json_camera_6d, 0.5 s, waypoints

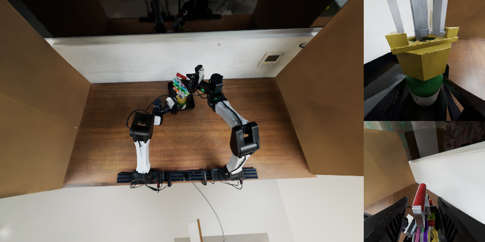R 21 -242 728, -83 -50 24, 55 -66 52, 56. L -16 -132 954, 83 -42 35, 53 79 -31, 66. Camera 910, -1 -37 -93
{"right": {"position": [0.021, -0.242, 0.728], "rotation": [0.101, -0.564, -0.820, 0.546, -0.657, 0.520], "gripper": 0.056}, "left": {"position": [-0.016, -0.132, 0.954], "rotation": [0.149, -0.444, -0.884, 0.532, 0.790, -0.307], "gripper": 0.066}}

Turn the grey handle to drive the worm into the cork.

{"right": {"position": [0.004, -0.251, 0.732], "rotation": [0.119, -0.573, -0.811, 0.556, -0.638, 0.532], "gripper": 0.055}, "left": {"position": [-0.017, -0.132, 0.954], "rotation": [0.150, -0.443, -0.884, 0.531, 0.790, -0.306], "gripper": 0.025}}
